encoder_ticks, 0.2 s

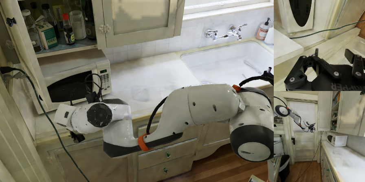R joints 15 21 8 -96 -45 151 -23, 760 262 321, 70 -5 -71, -69 21 -69, 74. Camera 158 572 1075, 46 -58 -68, -78 -62 0
2214,2285,2134,960,1533,3772,1786,74

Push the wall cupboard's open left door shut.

2255,2326,2114,1023,1507,3761,1757,74
